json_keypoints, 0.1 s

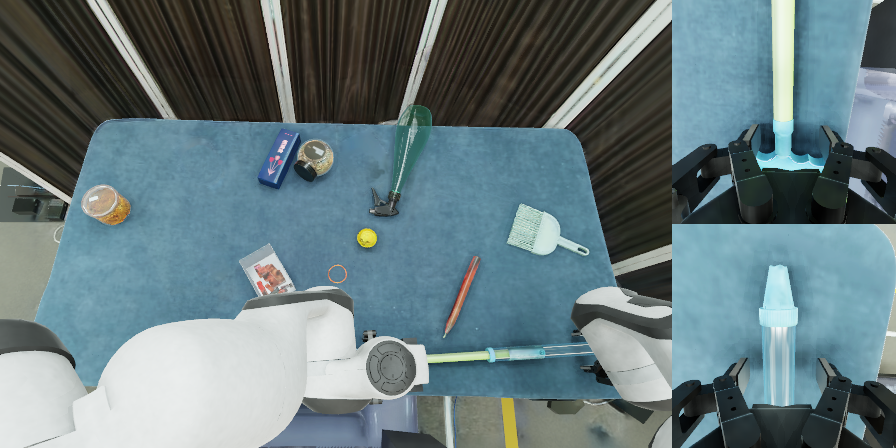R 317 -568 25, 0 0 -100, -99 -15 0, 60. L 240 -94 23, -1 -1 -100, -99 -15 1, 54. Camera 243 -11 870, 35 2 -94, 10 -100 1
{"right": {"points": [316.3, -567.6, 145.2, 356.2, -561.8, 25.3, 277.1, -573.8, 25.1]}, "left": {"points": [240.5, -93.7, 142.6, 203.0, -99.8, 22.8, 276.2, -88.9, 22.3]}}

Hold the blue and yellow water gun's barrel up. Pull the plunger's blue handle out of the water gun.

{"right": {"points": [314.8, -566.2, 182.9, 354.4, -560.9, 62.9, 275.1, -572.8, 63.0]}, "left": {"points": [242.1, -90.9, 180.9, 205.4, -96.4, 61.0, 278.2, -85.4, 60.8]}}
